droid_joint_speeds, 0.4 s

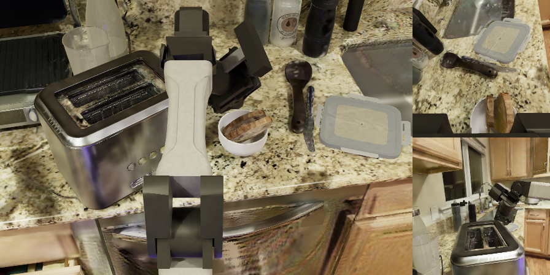R joints -9 131 141 -63 40 67, 530 -162 143, 36 -71 -61, -92 -16 -36, 25. Camera -116 -11 711, 69 -10 -71, -15 -99 0

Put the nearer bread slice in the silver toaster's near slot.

[0.00, 0.03, -0.01, 0.04, 0.03, -0.01, 0.67]
